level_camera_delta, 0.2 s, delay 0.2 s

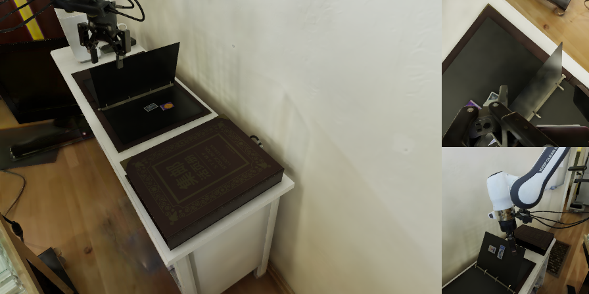R -333 381 748, -13 97 -19, -96 -7 28, 76. Camera 570, -2 69 72, 100 3 0

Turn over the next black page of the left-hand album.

R477492542494516484499
